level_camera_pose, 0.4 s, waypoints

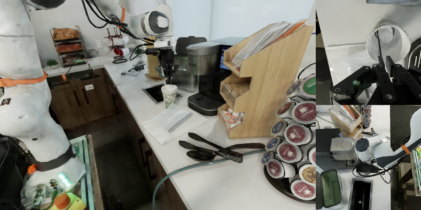R 27 299 764, -1 98 -19, 90 9 42, 11. Camera 762, -5 49 87, 100 10 0
R507575441499598481590509542011

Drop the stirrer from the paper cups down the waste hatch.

R506583441487598486593517534012
